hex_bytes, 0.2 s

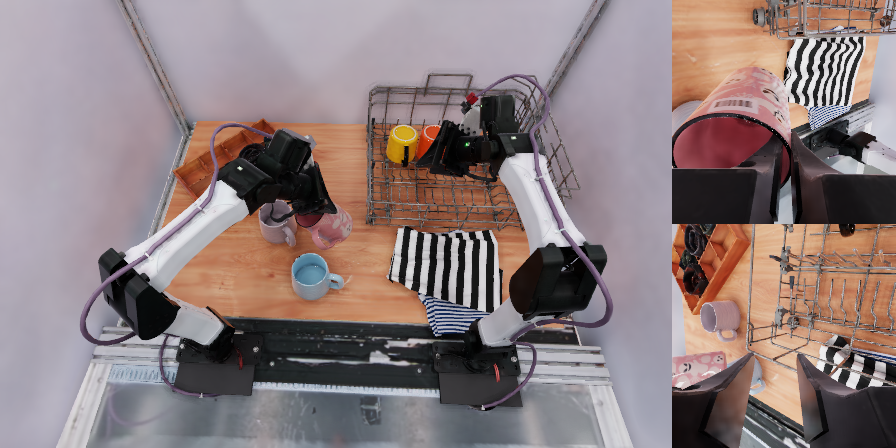R 211 675 575, -50 65 58, 82 57 7, 38. L -16 679 457, 56 72 41, 81 -58 -9, 6. Camera 928, -1 85 52, 100 1 0

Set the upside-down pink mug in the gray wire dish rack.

7327607AD89D7DE8798EC80F7AC7D6721865736FFF
